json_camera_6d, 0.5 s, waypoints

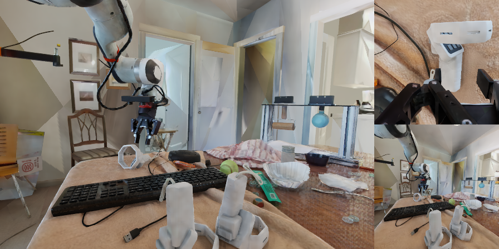R -183 72 817, -13 98 -13, -90 -6 44, 52. Camera 246, 2 -100 -9
{"arm": {"position": [-0.183, 0.072, 0.817], "rotation": [-0.422, -0.170, -0.891, -0.897, -0.063, 0.437], "gripper": 0.052}}

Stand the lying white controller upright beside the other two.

{"arm": {"position": [-0.178, 0.151, 0.840], "rotation": [-0.434, -0.206, -0.877, -0.890, -0.057, 0.453], "gripper": 0.052}}
